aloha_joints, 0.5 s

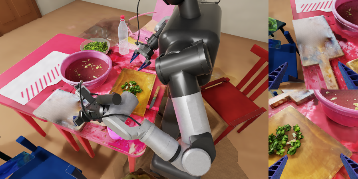R joints -8 -85 45 -137 -28 14 -62, 281 -135 120, 47 66 -59, 79 -61 -6, 103. L joints 24 37 28 -142 55 58 95, 349 332 204, 80 -18 -57, -24 -97 -3, 103. Camera -8 623 793, 24 -62 -75, -93 -37 1
[0.423, 0.649, 0.482, -2.478, 0.959, 1.017, 1.665, 1.00, -0.143, -1.485, 0.792, -2.389, -0.483, 0.249, -1.075, 1.00]

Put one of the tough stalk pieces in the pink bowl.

[0.423, 0.649, 0.482, -2.478, 0.959, 1.017, 1.665, 1.00, -0.310, -1.459, 0.982, -2.546, -0.535, 0.399, -1.180, 1.00]
